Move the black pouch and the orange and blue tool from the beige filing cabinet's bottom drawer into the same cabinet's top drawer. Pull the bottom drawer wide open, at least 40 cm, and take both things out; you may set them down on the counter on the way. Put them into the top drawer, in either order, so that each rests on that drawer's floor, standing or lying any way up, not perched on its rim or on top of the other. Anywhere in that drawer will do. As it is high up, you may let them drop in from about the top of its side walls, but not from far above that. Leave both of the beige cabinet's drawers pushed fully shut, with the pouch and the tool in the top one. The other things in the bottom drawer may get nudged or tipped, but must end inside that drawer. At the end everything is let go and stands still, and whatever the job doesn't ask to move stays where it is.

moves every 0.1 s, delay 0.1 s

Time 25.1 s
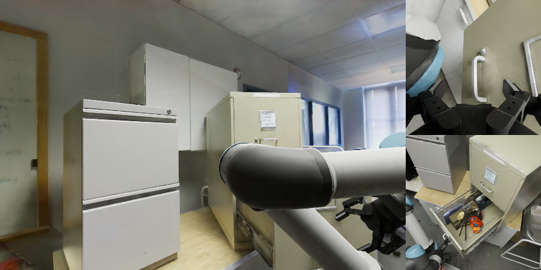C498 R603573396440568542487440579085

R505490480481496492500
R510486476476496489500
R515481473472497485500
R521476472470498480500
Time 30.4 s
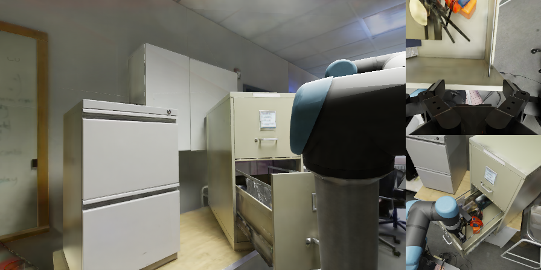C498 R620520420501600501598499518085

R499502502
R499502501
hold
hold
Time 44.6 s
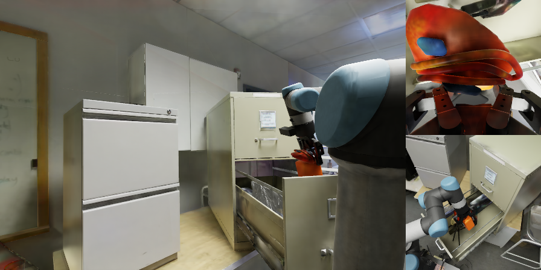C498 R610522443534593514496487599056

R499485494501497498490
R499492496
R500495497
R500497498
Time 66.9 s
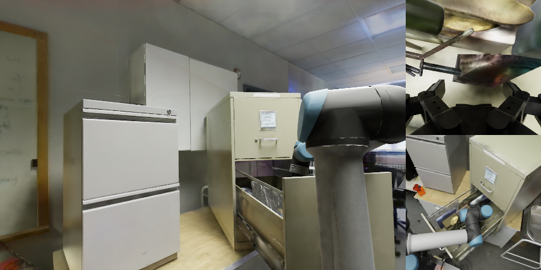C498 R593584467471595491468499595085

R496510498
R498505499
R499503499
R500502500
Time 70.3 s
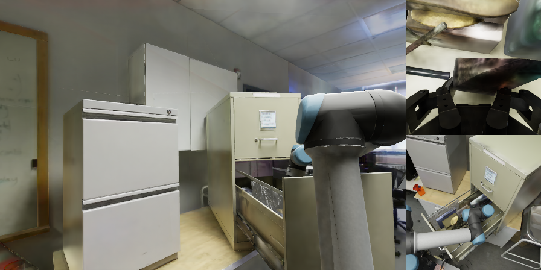C498 R591585473471595492470499595052

R503483516
R504480513
R504482509
R504480506501501498490
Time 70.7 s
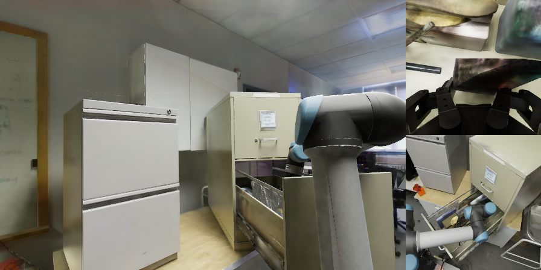C498 R592582477472596492470499595052

R505479503
R505477500
R506475499
R506477499
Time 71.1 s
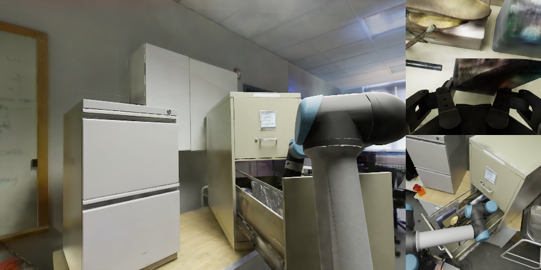C498 R593578477473596492470499595052

R506476497
R506475496
R506474495
R506473495501501499490
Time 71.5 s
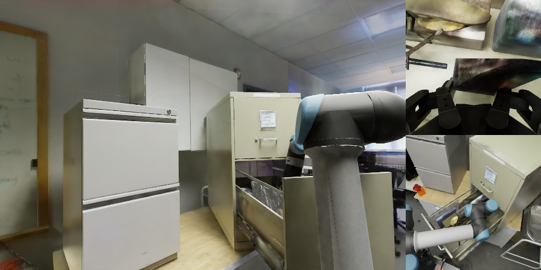C498 R594573477473596492470499595052

R506472494
R506472494
R506472494
R505472493
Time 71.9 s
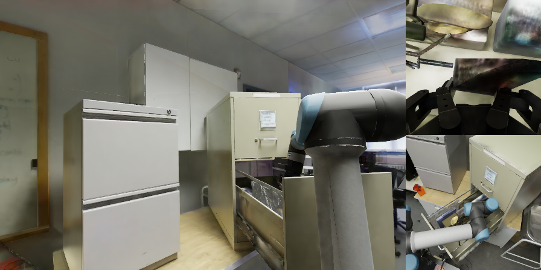C498 R595567475473596492471499596052

R505472493
R505472493
R505471493
R505471492
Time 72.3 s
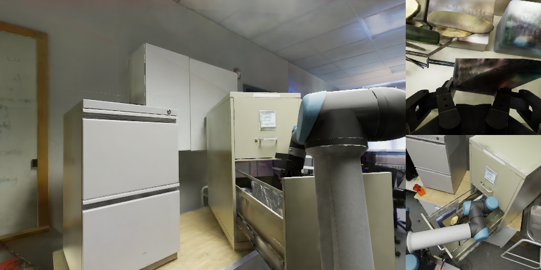C498 R596562474473596492471499596052

R504474493
R504474493
R504474493
R504473493
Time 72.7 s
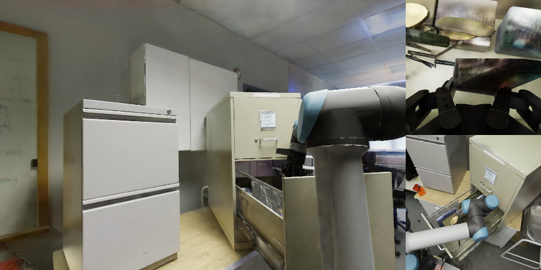C498 R597557472473596492471499596052

R504472492
R504472492
R503472492
R503474492
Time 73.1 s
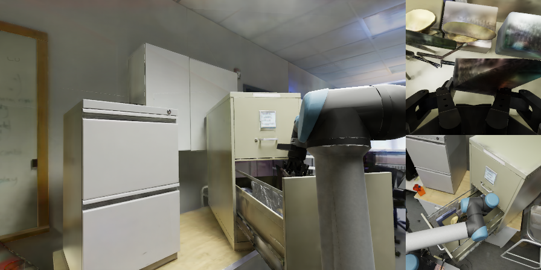C498 R597551470473596492471499596052

R503474492501500501490
R503474492
R502473492
R502472492
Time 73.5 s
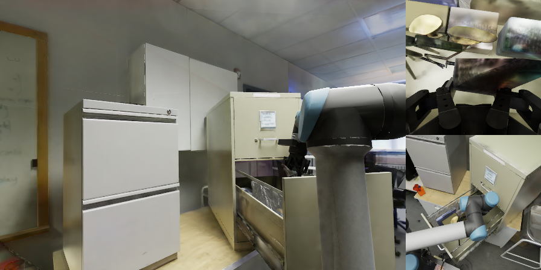C498 R598546469473596492471499596052

R502472492
R502472492500500501490
R502474492
R501474492
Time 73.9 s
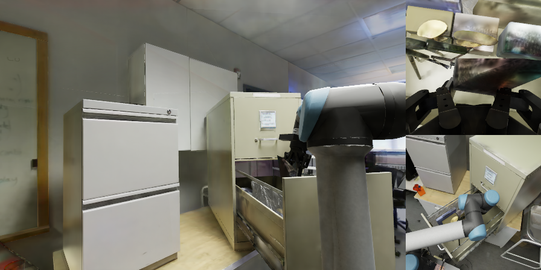C498 R598541467472596492471499596052

R501474492
R501473492
R501472492
R501472491501501501490
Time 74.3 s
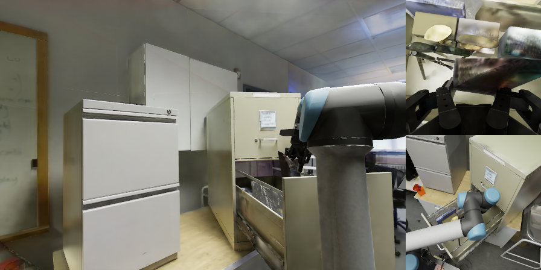C498 R598535465471595491471500596052

R500472491
R500474492
R500474492
R500474492
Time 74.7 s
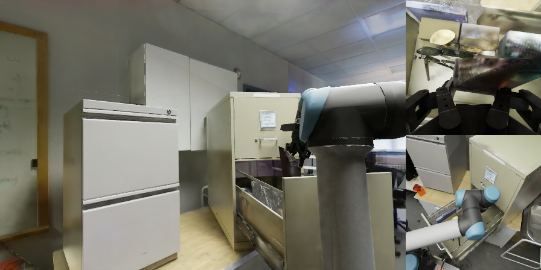C498 R598530464470595492471499596052

R500473492
R500473491501500501490
R500472491
R499472491
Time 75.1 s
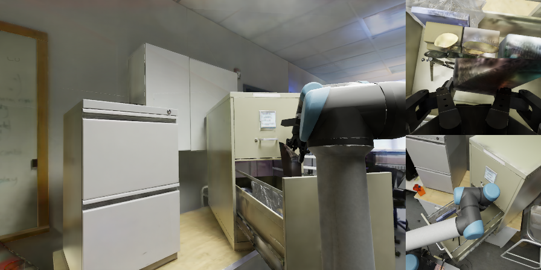C498 R598525462470595492471499596052

R499475492
R499480494
R500486495
R500491497
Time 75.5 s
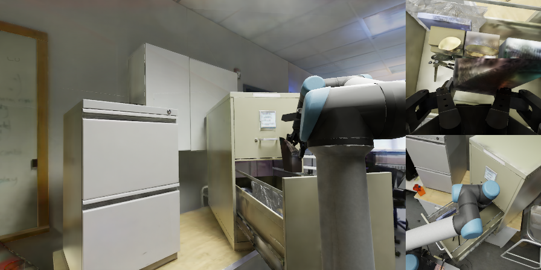C498 R598520460469595492471499596052

R501494498
R501495498
R501496499
R500496499
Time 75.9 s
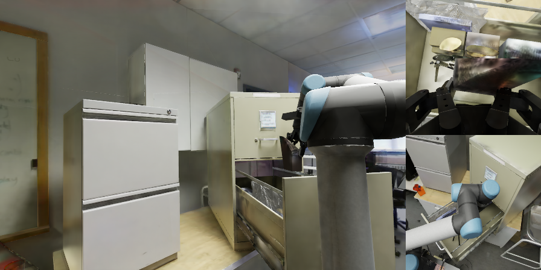C498 R598519460469595492471499596052

R500497499
R500498499
hold
hold
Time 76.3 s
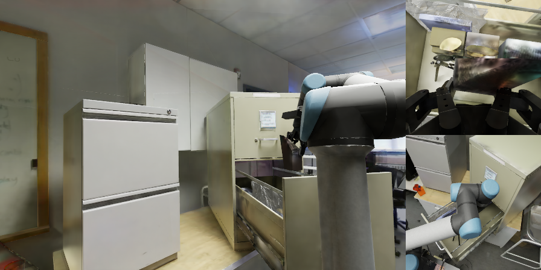C498 R598518460470595493471498596052

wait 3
R490501499500498500490
R464501496502492500490
R427501487506484500490
R387501474510475500490
R400501475509478500490
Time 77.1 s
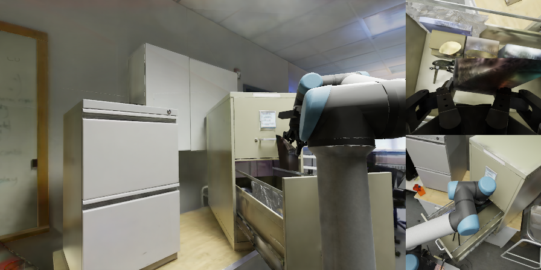C498 R588518458470595493464496593052

R378502460511472500490
R365503442513468501490
R390503449510474501490
R382504434512471503490
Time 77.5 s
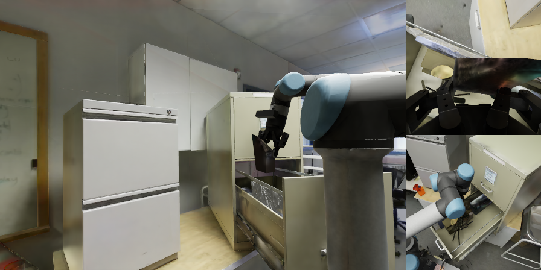C498 R558518448472596495443487581052

R386505424512470504490
R412504438509476503490
R420504436508477503490
R440504448506482502490
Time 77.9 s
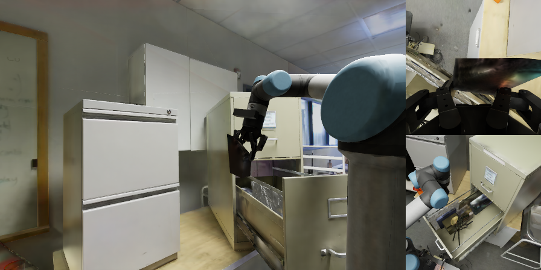C498 R534519433470595497428479566052

R459503462504487502490
R474503476503492501490
R486502486502496501490
R493502493
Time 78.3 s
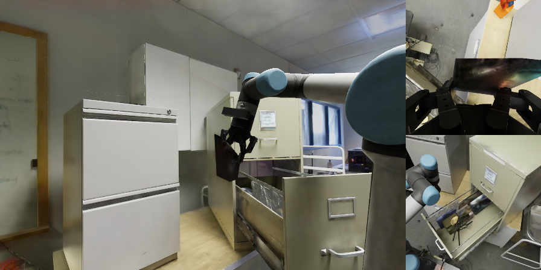C498 R524519424469595498422476557052

R496502496
R497502498
R498502499
hold
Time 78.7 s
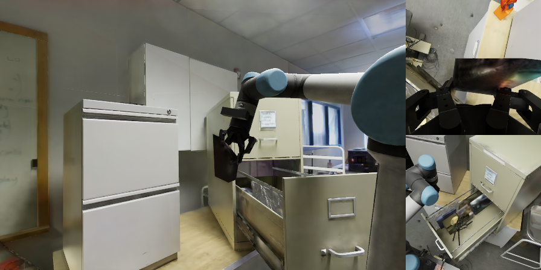C498 R524520423468595498421475557052

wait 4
R495504504499499500490
R478519514497499499490
R452542526495497498490
R420571535493496497490
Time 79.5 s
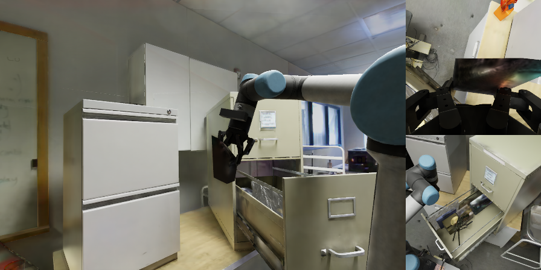C498 R521522425469595497421476556052

R428564530494496498490
R403590528492496497490
R425571519494497497490
R400599511492496496490
